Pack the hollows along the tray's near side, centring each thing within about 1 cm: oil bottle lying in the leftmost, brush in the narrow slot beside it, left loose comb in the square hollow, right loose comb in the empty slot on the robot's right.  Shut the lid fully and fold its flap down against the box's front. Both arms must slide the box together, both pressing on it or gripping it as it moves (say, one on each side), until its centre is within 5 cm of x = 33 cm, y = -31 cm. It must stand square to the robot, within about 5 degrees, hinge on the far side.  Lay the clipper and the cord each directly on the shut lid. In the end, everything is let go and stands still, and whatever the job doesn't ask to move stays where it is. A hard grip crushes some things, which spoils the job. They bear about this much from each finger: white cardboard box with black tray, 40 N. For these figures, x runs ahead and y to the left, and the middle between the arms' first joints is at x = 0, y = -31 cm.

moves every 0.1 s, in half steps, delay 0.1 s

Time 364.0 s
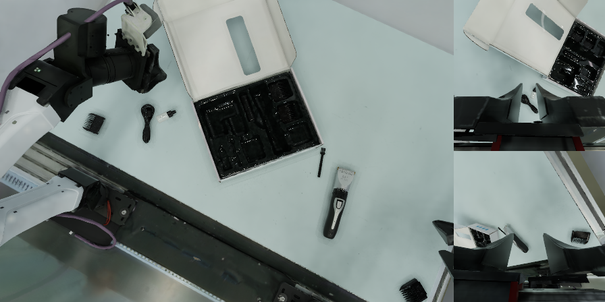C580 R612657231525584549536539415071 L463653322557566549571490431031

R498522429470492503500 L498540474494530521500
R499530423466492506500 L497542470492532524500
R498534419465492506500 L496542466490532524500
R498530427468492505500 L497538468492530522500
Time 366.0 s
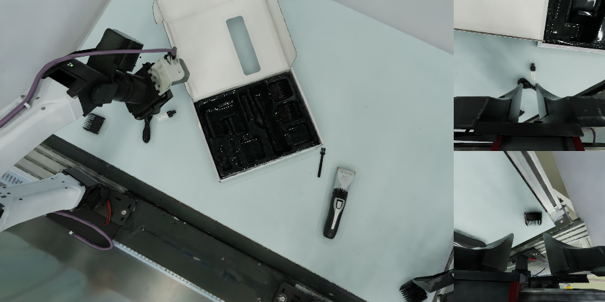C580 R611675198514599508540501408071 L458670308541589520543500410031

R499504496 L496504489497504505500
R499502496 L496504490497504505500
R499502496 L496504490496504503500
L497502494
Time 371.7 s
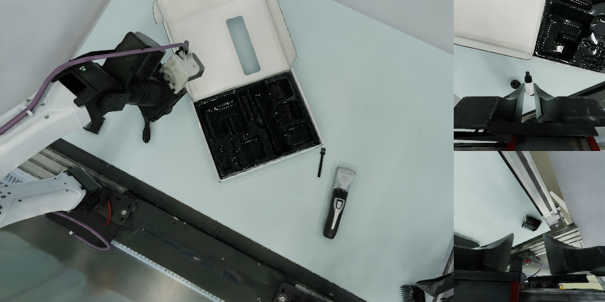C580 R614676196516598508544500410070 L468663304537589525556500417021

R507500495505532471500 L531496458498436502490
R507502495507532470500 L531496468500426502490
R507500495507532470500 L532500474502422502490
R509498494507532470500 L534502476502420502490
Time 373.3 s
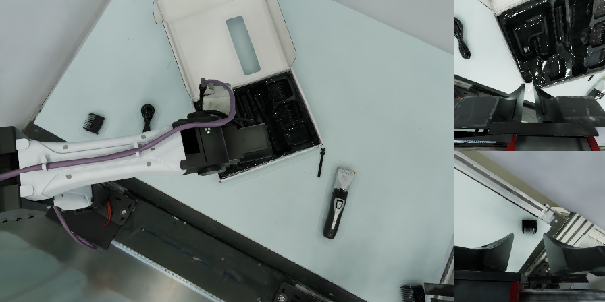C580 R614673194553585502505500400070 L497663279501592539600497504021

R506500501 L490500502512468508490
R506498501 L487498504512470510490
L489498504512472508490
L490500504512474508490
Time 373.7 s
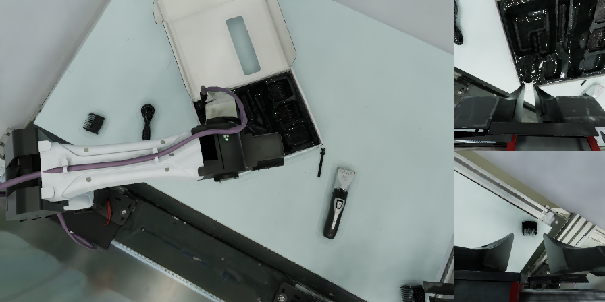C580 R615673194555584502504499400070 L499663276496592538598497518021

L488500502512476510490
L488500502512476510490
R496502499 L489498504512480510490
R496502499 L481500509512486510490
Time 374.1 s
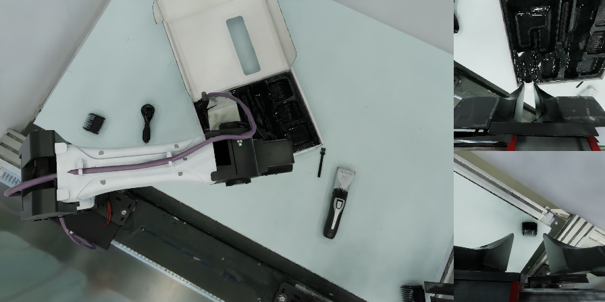C580 R615673194556583502504499400070 L502663274493592537596497527021

R496502499 L478498514512490510490
L476498514512492508490
L476498514512494508490
L478498516512496508490
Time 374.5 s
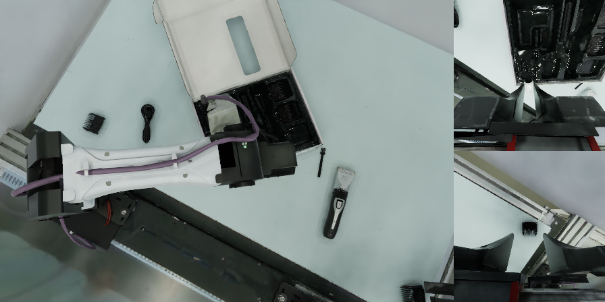C580 R615673194556583502504500400070 L502663274491592537595497531021

L478498516512496510490
L478498514510498508490
L483500509507498507490
L489502506505500505490
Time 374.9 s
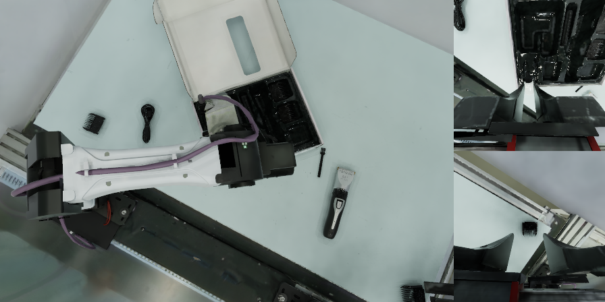C580 R615673194556583502504499400070 L500663276488591540595498532021

L492502503
L496502501
L498504498
L500504498
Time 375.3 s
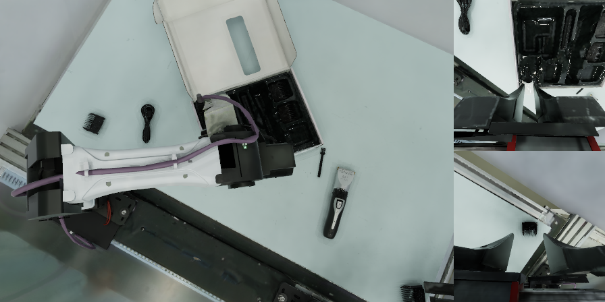C580 R615673194555583502504499400070 L499662276487590542595499532021

L500504498
L500504498
L500504498
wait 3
R500526498500502500500 L498522500496502501490
R498554498 L496542503
R500570498 L496552503494504501490
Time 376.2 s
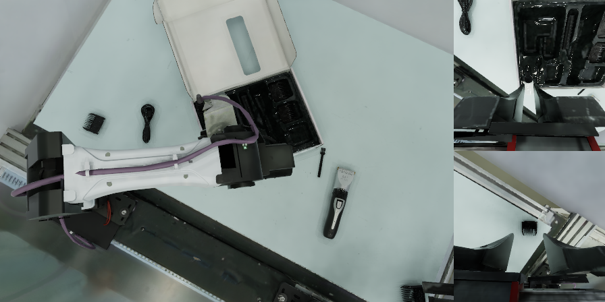C580 R614675194554584501504499400070 L498664276485590542595501532021

R510568500 L505548503495504497490
R525546504503504491500 L515534504495504493490
R531530505504504487500 L515528504497502492490
R534512506504502487500 L517518503497500492490
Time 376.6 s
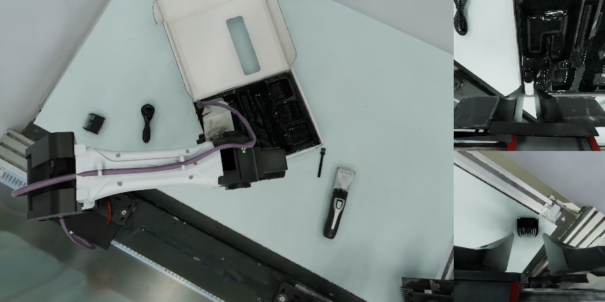C580 R610687193550586500504498400070 L496672276484590542595503530021

R529506505504504487500 L513512504497500494490
R525500504502502489500 L513506502495500495490
R519502503503502493500 L509504503495500497490
R514500502 L507504503
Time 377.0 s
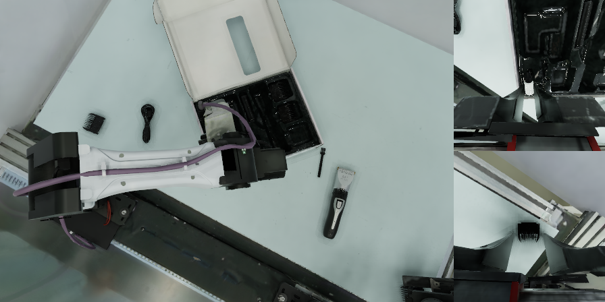C580 R612688194554584501504499400070 L497673276486590542596502529021

R513500502 L507502503
R513500502 L504502501
R513500502 L504500499
R511500502502502498463 L504500499498500498514
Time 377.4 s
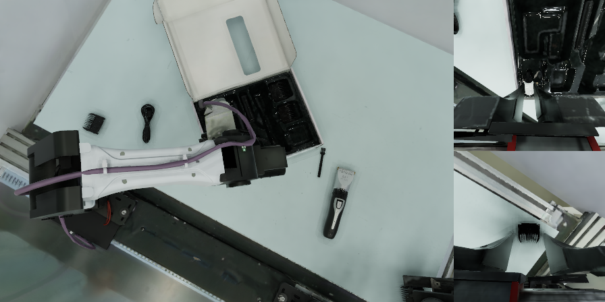C580 R613688194554584501504499400070 L498673276486590540595502530021

R507500503502502498463 L502498500500500498510
R502500502500502500473 L502498500500500498508
R500500498500502500489 L496498499
R498470500498502500489 L496488499
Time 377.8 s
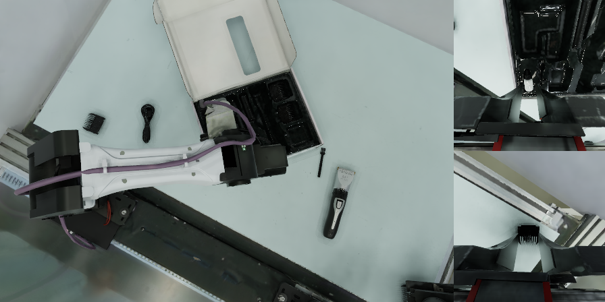C580 R614688194555583502504500400045 L499674276487591540596501530030

R494440503498500500489 L496480499
R493412507 L496472501
R497414507 L498470500
R488400514 L492444503
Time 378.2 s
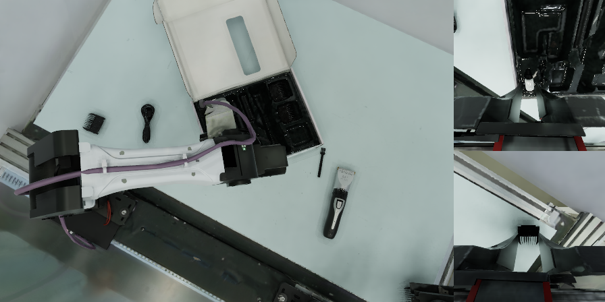C580 R614682194555583502503500400045 L498673276486591540596502530030

R473396519 L487420506
R454414540497496507490 L464426514497506496500
R445434558498494502490 L441440520495510497500
R433468560497496505490 L424456521495514495500
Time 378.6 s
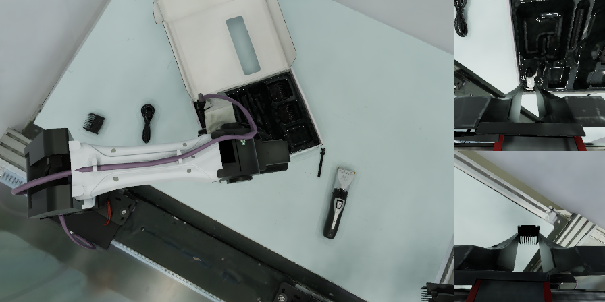C580 R613667201558582505507501400045 L495666278486591539596503528030

R427488559495498507490 L420472520495516497500
R437488558 L432484520495518495500
R443482561498504498490 L439490521495518493500
R462480541499508496490 L462490517497516492500
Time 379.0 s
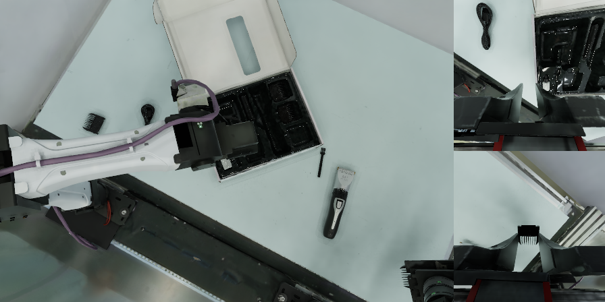C580 R601668213554584507514499401045 L481664281486592536597506523030

R464480541499508496490 L462490517496516490500
R463482545499510496490 L460490517496518490500
R454482561497504496490 L445494522495518493500
R465482547 L458488517499514492500
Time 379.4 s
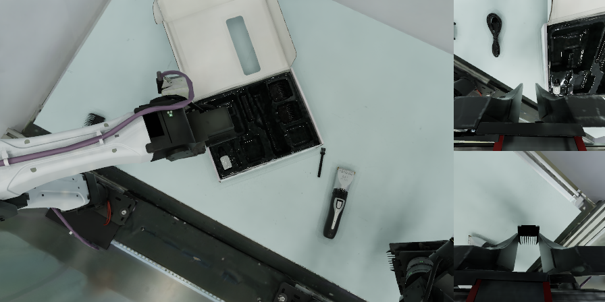C580 R594668222554584508516499401045 L472665284488594533598506518030

R467482542499508496490 L463488519498516490540
R465482545499508494490 L458492517498518490540
R456482560497504494490 L445496522495518493531
R466484549 L459492519499514492500
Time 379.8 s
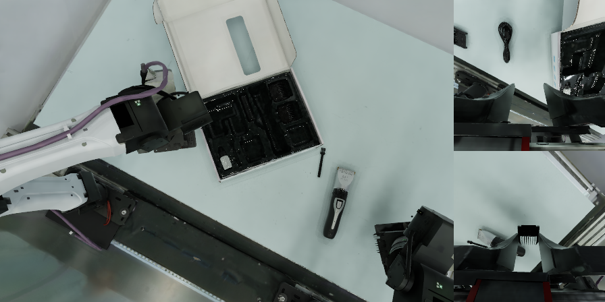C580 R589668230553584508516499401045 L465665286490595531599506513069

R469484544499504494490 L462492517499518492500
R467482544499506494490 L460496517499520492500
R455480558499500494490 L447498521497520492500
R465482547497500494490 L461494521499516492500
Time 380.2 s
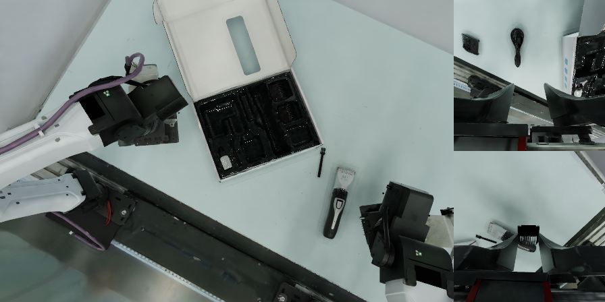C580 R583668239553584509518500402045 L456665289492596528600506508071

R467482544497502494490 L463494521499518492500
R467482544497502492490 L461498519499522494500
R457480558497500492490 L447500523499522494500
R465484545497500492490 L461496519501518494500
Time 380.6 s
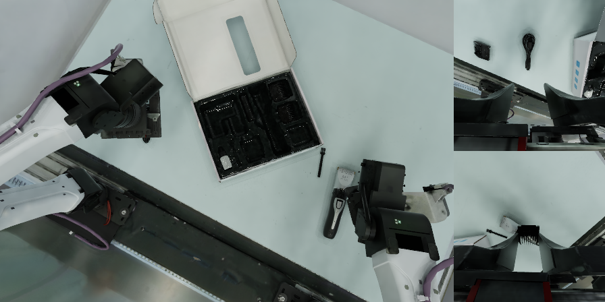C580 R575668251553584511520500402045 L446665292494597524600506503071

R466484540495500493490 L463494523501520492500
R467482542495500493490 L459496523501522492500
R457482556495498493490 L446500528499522492500
R467484542495498493490 L461498523503518493500
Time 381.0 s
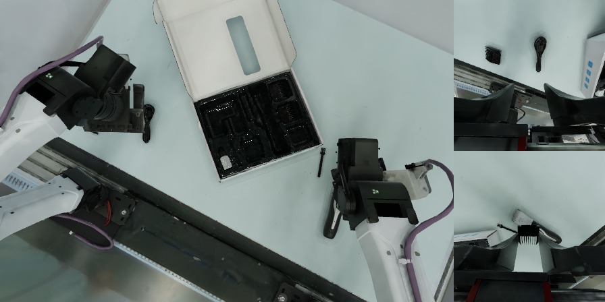C580 R569668259553584512521500402045 L439665294496598521600505498071

R466486538495498493490 L465498522503522493500
R466484538494498491490 L462500525503524493500
R457480554494496491490 L448502529501524494500
R467482542494496491490 L460500527503520493500
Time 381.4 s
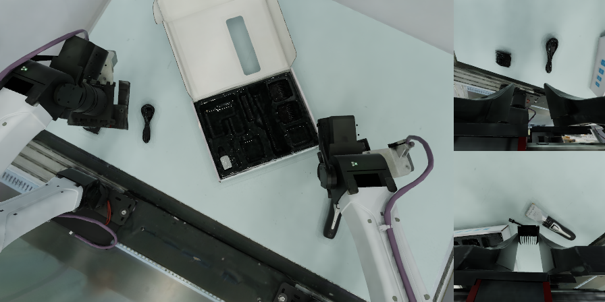C580 R562668271552584514524501403045 L429666297498598518600504493071

R466484538495496493490 L466510526503524493500
R468484536492496491490 L466520528503524493500
R461482547494496491490 L460528529501522494500
R466484538494496491490 L466524528501518496500
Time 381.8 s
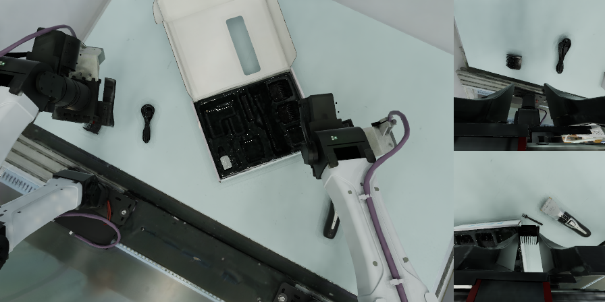C580 R555668281552584516526502403045 L421668299500599516599502486071

R472488525492496491490 L476522528503520495500
R480484516490498492490 L482520527505518495500
R483480517492498491490 L484522525505516495500
R482482513492496491490 L486522523505512495500
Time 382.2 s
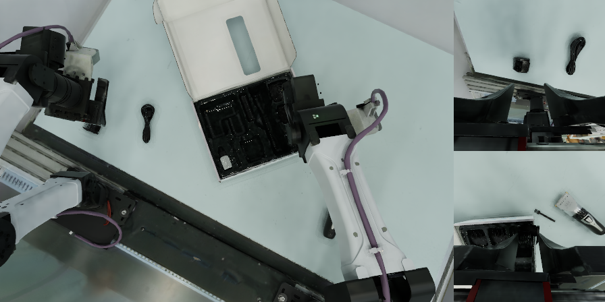C580 R551669287552584516527502404045 L417671300501599514598502481071

R484486503490496492490 L490518522505512495500
R489484498490496490490 L494514521507510495500
R491484497492498491490 L496512521507508495500
R493484497492498491490 L497512519507506495500
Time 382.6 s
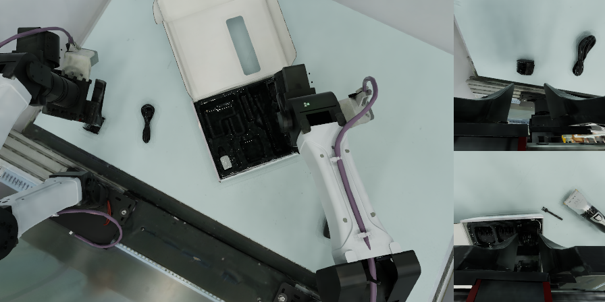C580 R548669292551584517528502404045 L414673301502599513597501476071

R493484497492498491490 L497512519505506495500
R491484497492496491490 L495512519505506495500
R495486493492496491490 L499510518506504497500
R498486486492496491490 L503506516506504497500
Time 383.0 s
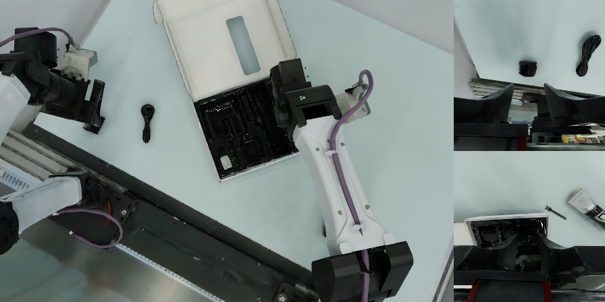C580 R546669294551584517528502404045 L412675302503599512597500475071

R501484484492498491490 L506504513506502497500
R504484485492498491490 L506502513506502497500
R502484486494498491490 L506502513506502497500
R502484486494498491490 L506502513506502497500
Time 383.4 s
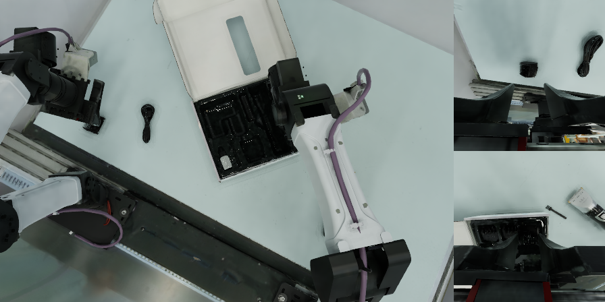C580 R546669294551584516529501404045 L412675302503599512597501474071

R502486486494498491490 L506502511506502497500
R502488487495498493490 L505502507
R505492493 L505502503
R505498495
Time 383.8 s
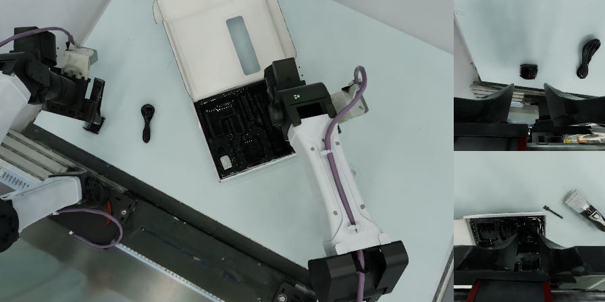C580 R546667292554583516530498405045 L412675303504599514597500474071

R504502497
hold
hold
hold
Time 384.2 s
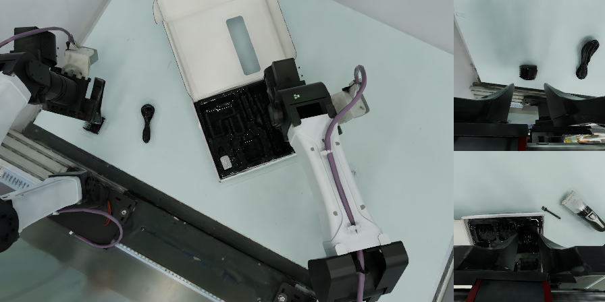C580 R546667292555582515530497405045 L413676304504599515597500474071

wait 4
R504520501500498502490 L498500500500484500500
R507538505500494502490 L498500500500468500500
R507546503 L496502499500452500500
R505540503 L494502499500444502500
R502520510 L492504501500438502500
R502510510 L488502502501436504500
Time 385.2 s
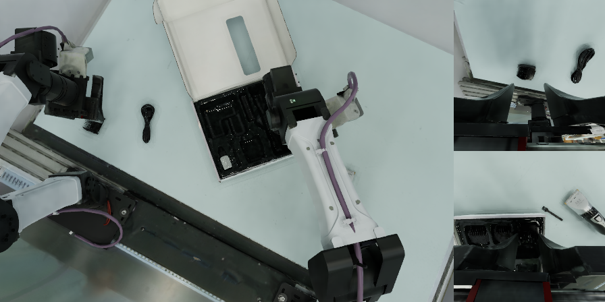C580 R546673291555582514532495405045 L413676303504599514599498490071

R501504506 L487502504501434504500
R502504502 L484502503501434506500
R502504498 L484504503501432506500
R502502498 L484504503501432506500
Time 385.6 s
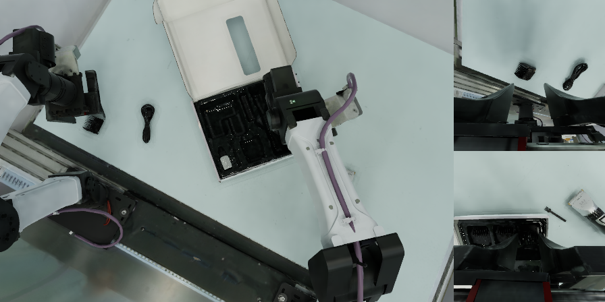C580 R546674292555582516532497405045 L413676303500599514598497520071

R502502498 L484504503501432506500
L484504503501432506500
R502500498500500502514 L484504503501432506500
R502500498500500502513 L484504503499432508500
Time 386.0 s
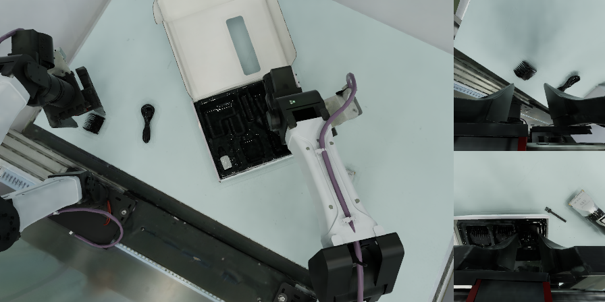C580 R546674292555582516533497406046 L413677303496599513588498547071

R502500498500502502511 L482504503499434508500
L482504501499434508500
R496486501 L482506499497434507500
R496472501 L481506495497432507500
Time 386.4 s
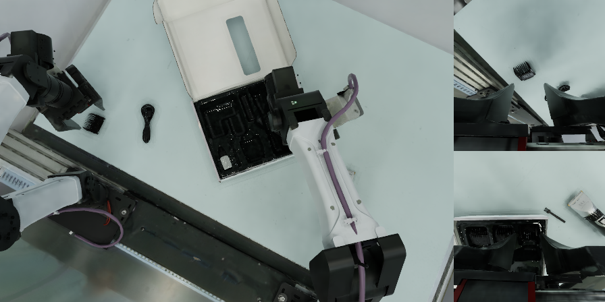C580 R547674292555582516532497405057 L412677304492599512575497566071

R498444498500498502500 L483508493495434507500
R498414498 L482508491493434507500
R498414500 L484508491493448507500
R501416492500484500500 L482508491493456507500
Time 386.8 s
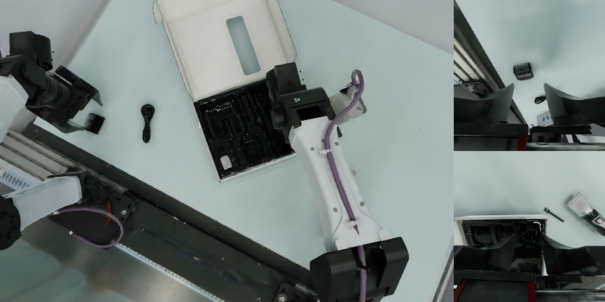C580 R547670293554583517533498405057 L412678305490599510554497584071

R506430479498470498500 L482510491493462507500
R515438469496460499500 L482512489493472507500
R522440466500454500500 L483514487493480507500
R526450473504452501500 L484514489493486507500
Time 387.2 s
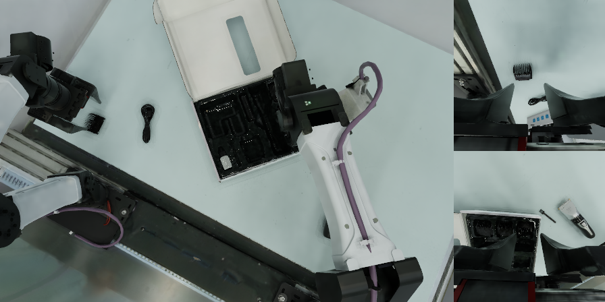C580 R549663289552583520543494410057 L412678305489599508542497591071

R526466477506450501500 L482514491493490507500
R522480484508450501464 L483514493495492509500
R519488491509448503464 L483516495495492509500
R514494500511448502473 L483526497497492509500
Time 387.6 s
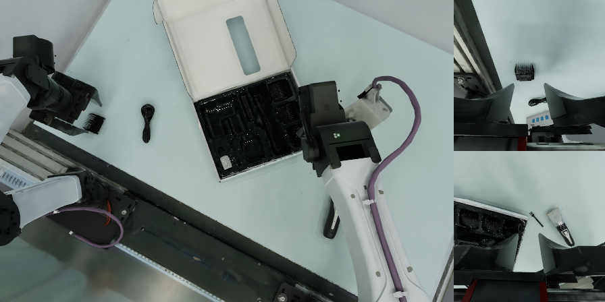C580 R555661281546584527561493421036 L412680303489599506540499592071

R511498506511446502500 L484534499497494509500
R506504511513446502500 L484538499497494509500
R502510514513446502500 L482536501499494508500
R503514516515446504500 L483524505501494508500
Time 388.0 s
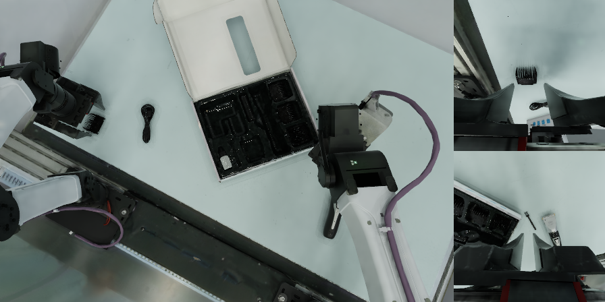C580 R558666277538586535577493436021 L412685302489599505540500592071

R503516518515446504500 L481518507501494508500
R503516520515446504500 L483510507499494508500
R500514522517446503500 L482506503499494508500
R500514522517446503500 L484504499497494509500
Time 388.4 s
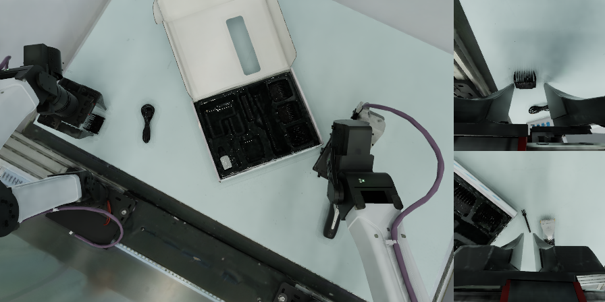C580 R561673273527587541589494454021 L412687303489599506539499592071

R499514520517444503500 L484504499497494509500
R497496527518458501500 L483504497497494509500
R492482534518470501500 L486504498497496507500
R488470539518482501500 L489502498499496504463
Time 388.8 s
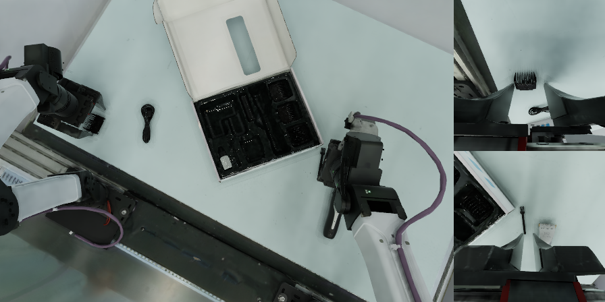C580 R563680270517588544596496473021 L411687303487599505538500592071

R488468537518488501500 L494500499498498502463
R489470530516492501500 L498500500500498502472
R491470528514494502500 L500500500500500500489
R490474526513496502500 L504470499500502500489
